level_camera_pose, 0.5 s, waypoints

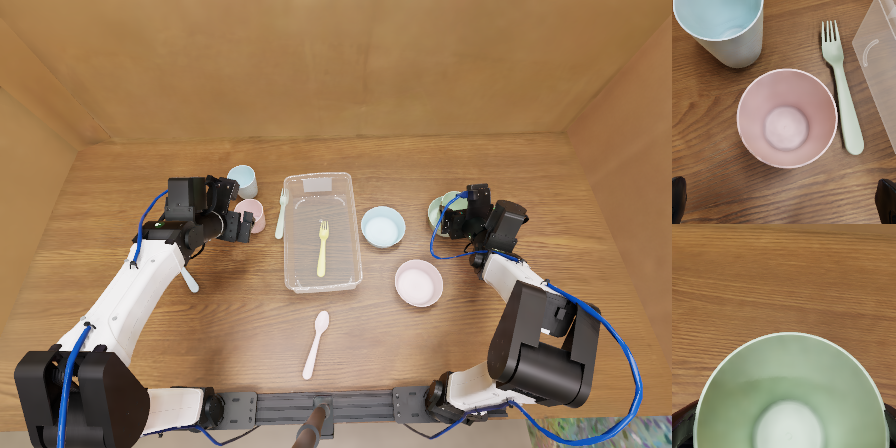R 305 720 386, -11 55 83, 99 0 14, 76. L -252 673 335, 13 82 56, 97 0 -23, 93. Camera 814, -1 90 43, 100 1 0
R576680347489555583599500514076 L437668334513582556597500477093

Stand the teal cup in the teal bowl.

R577684345491557581599500512036
